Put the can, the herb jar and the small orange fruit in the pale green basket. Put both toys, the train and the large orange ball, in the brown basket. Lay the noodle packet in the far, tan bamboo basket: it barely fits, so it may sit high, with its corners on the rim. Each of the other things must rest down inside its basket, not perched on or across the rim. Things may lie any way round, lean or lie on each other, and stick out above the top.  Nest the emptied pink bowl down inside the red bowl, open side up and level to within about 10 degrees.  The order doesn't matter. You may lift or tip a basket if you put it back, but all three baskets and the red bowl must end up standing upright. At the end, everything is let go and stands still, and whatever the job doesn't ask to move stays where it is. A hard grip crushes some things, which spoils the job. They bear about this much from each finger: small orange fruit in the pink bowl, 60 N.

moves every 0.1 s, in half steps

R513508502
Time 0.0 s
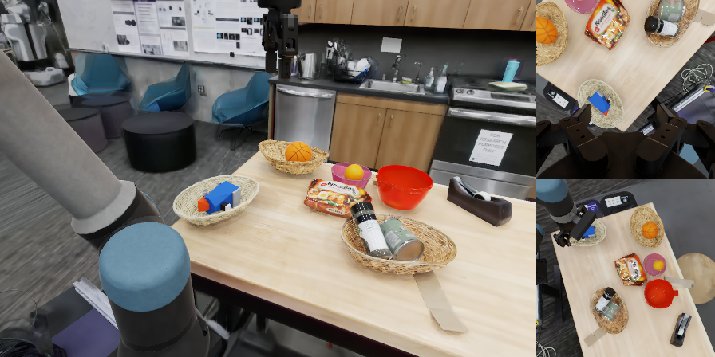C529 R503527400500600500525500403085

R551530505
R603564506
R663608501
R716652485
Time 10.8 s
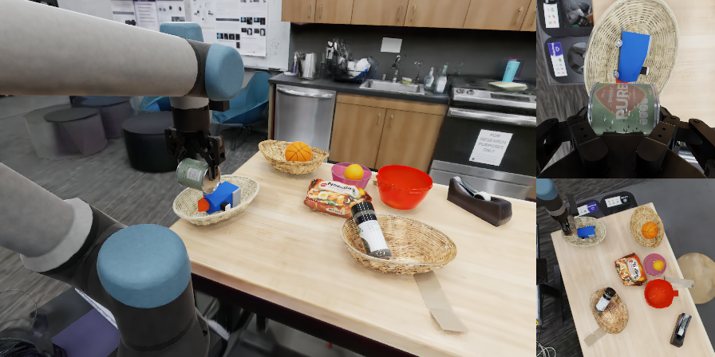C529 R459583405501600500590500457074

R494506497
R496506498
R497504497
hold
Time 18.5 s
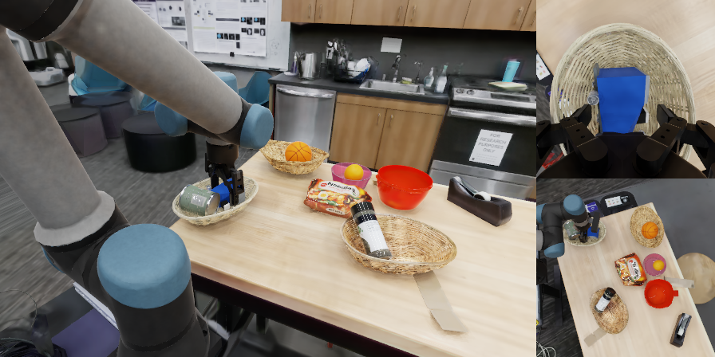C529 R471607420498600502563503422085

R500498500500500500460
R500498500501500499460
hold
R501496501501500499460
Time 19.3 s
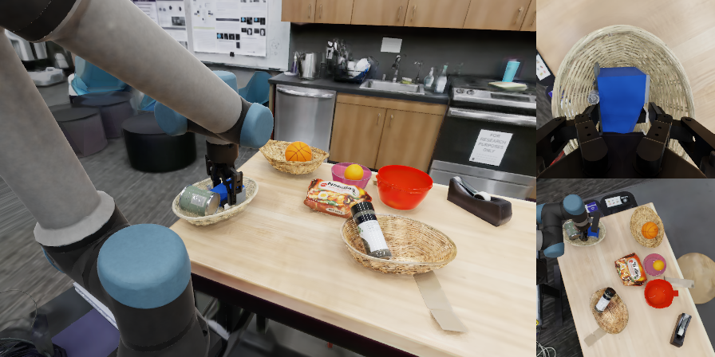C529 R472607420498600502563503422063

R522482521
R523480522
R524480524
R519474518
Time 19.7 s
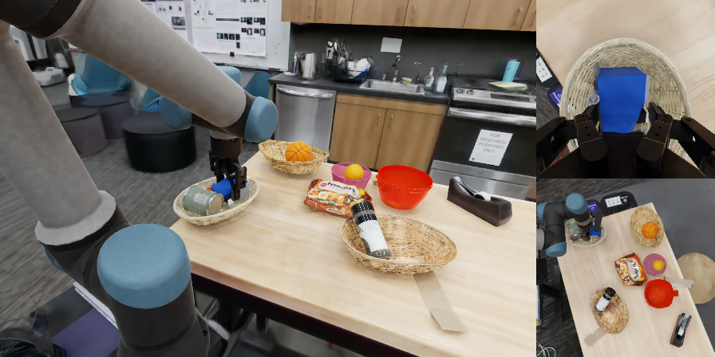C529 R474604423498600502563503422063

R515468513
R510462508
R507458505
R504456504
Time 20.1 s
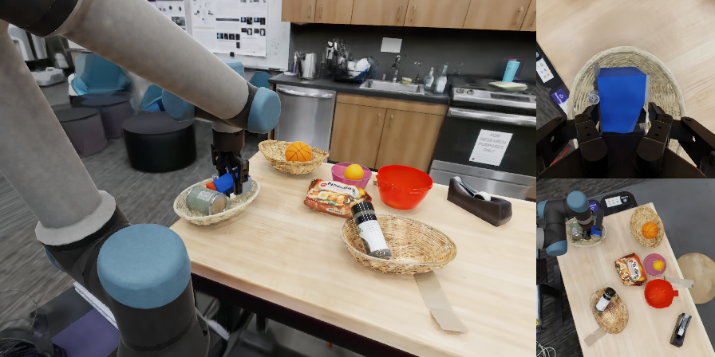C529 R475600424498600502563503422063

R503454503
R503452503
R503452503
R503462503
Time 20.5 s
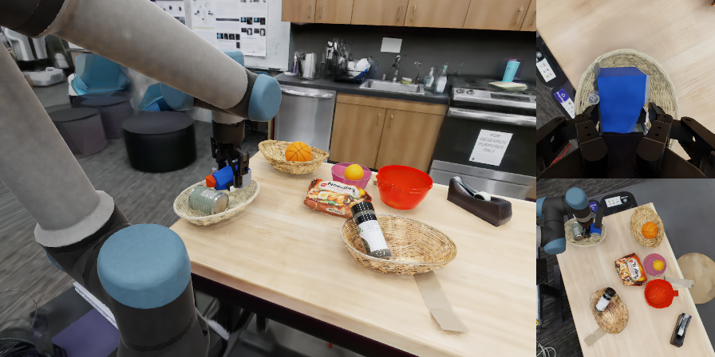C529 R475595424498600502563503422063

R503472503
R503482503
R503490503
R503494503
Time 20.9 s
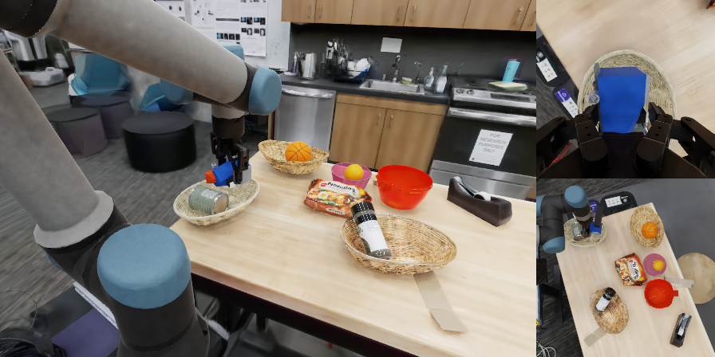C529 R475593424498600502563503422063

R503496503
R503496503
hold
hold
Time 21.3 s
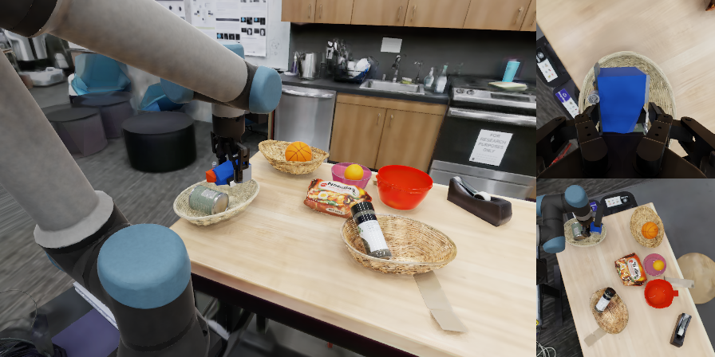C529 R475592424498600502563503422063

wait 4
R507500499
R527496500499496499490
R557490500496494498490
R596484499496490498490
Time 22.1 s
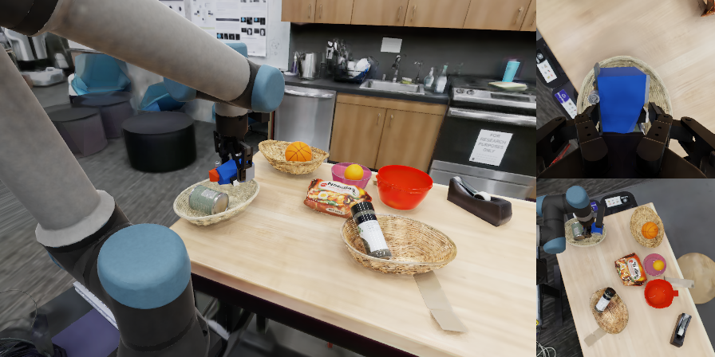C529 R478592424498600502563502423063

R638476494493488498490
R676470483490484498490
R710466469489482499490
R736462447489478499490
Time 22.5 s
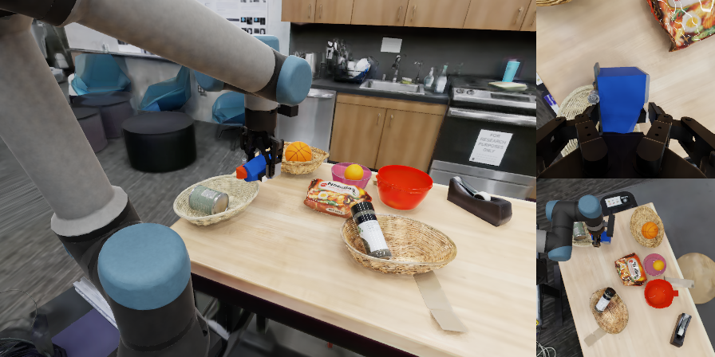C529 R498588423499600498568499427063

R756460424487476501490
R700470434490482501490
R705470413490480504490
R709470391490480507490
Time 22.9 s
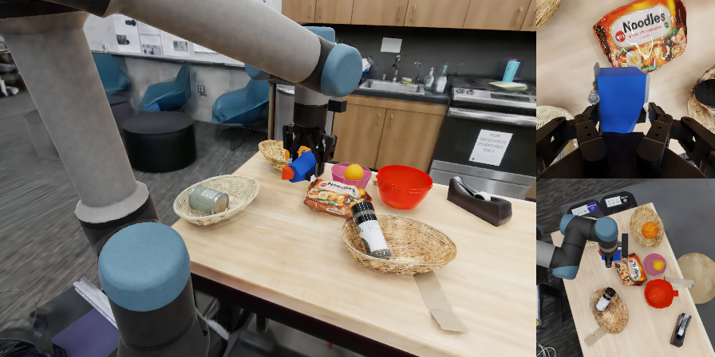C529 R522584416499600494573497432063

R723468362488478508490
R677474385491482508490
R675476365491482508490
R667476354491482511490
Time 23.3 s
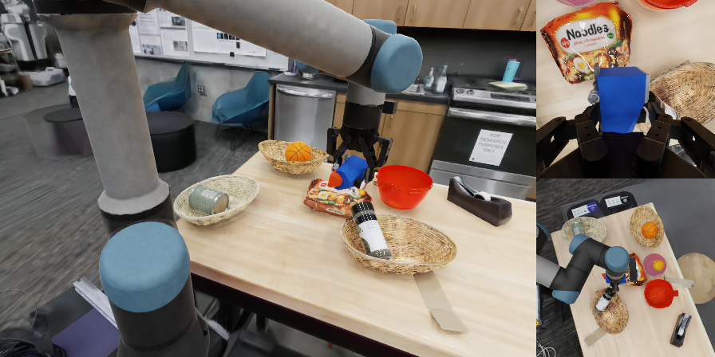C529 R549580400497599490579496439063

R665476337491482511490
R657478330492482512490
R635480337494484511490
R607486359497486511490
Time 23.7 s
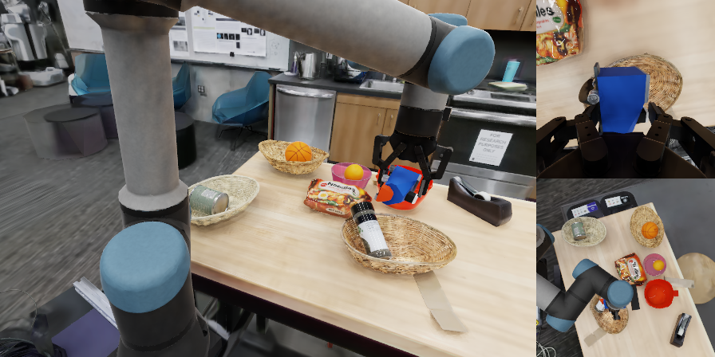C529 R568577381493599486584498445063

R576490393497490508490
R547494430498492507490
R527498459
R514500479
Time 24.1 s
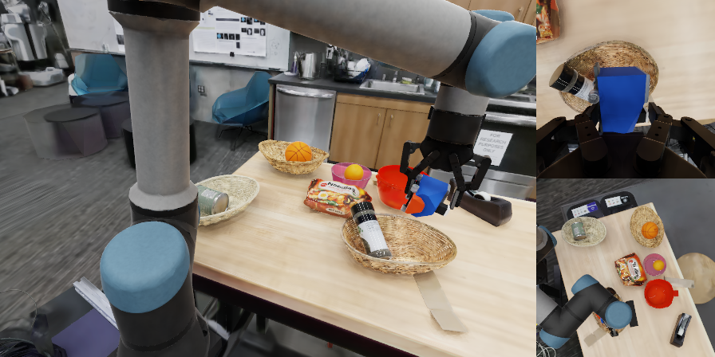C529 R575576370491598485586500448063

R508502490
R502502496
hold
hold
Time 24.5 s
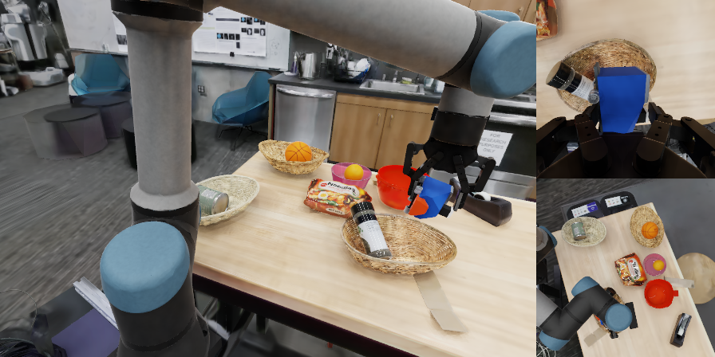C529 R576576369490598485586501449063

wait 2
R504534502
R507604502
R501672501
R496688501
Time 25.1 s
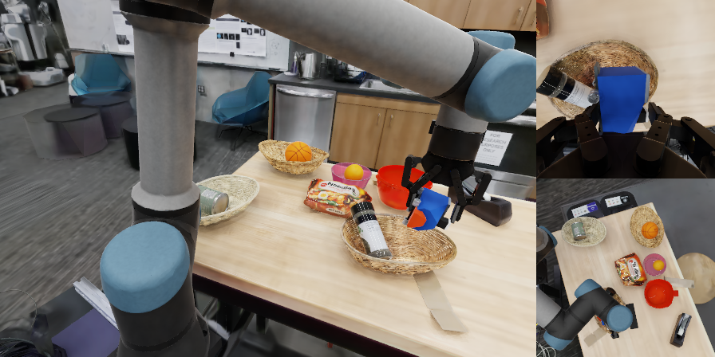C529 R576586369491598485586500449063

R493652501
R492602500
R493556501
R494530500
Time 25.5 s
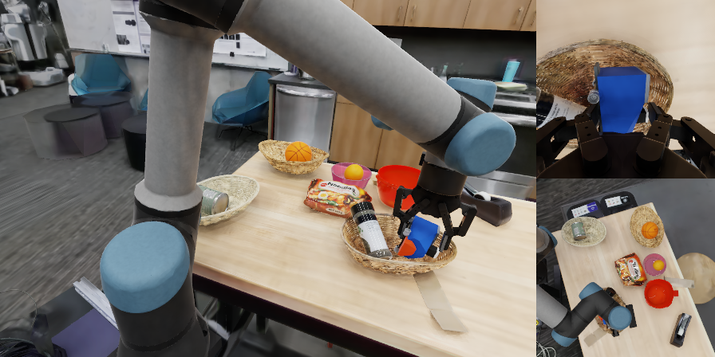C529 R576600369491598485586500449063

R496514501
R496508501
hold
hold
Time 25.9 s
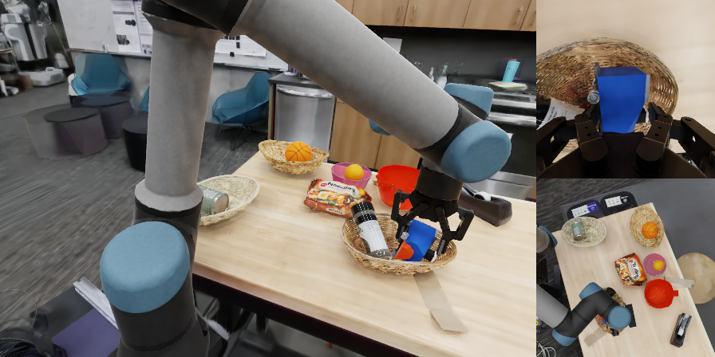C529 R575602369490598485586501449063

R500496500
R500494500
R500494500
R501494501
R503494500
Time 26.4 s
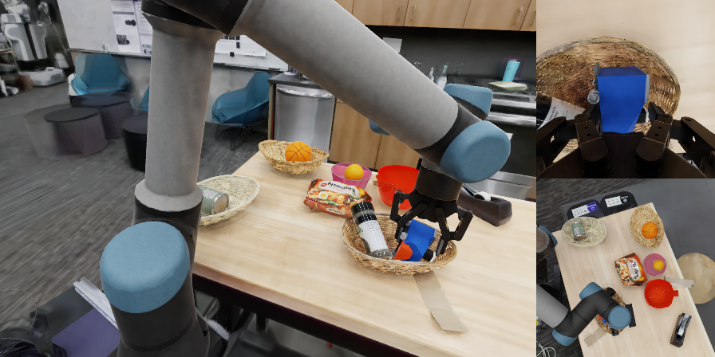C529 R575602369490598485586501449063

R503494500
R503496500
R503496500
hold
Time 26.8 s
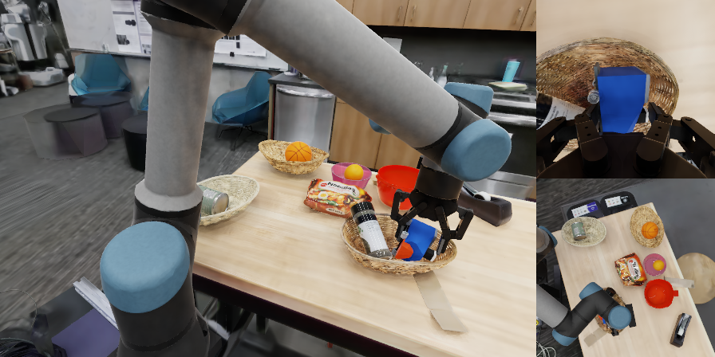C529 R575602369490598485586501449063

hold
hold
hold
R500502500500500500514
R500500500500500500508
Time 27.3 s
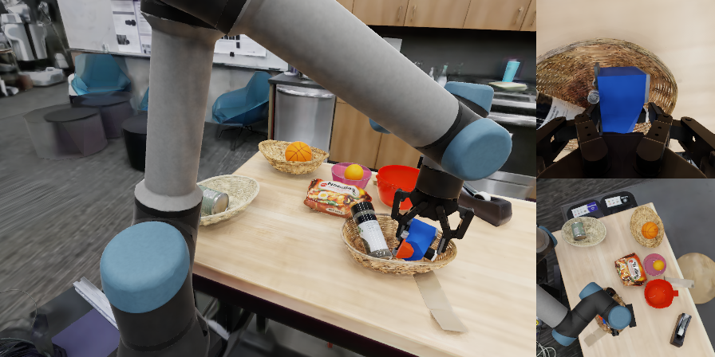C529 R575601369490598485586500449063

R500500500500500500508
R500500500500500500508
R500492500500500500505
R500482500
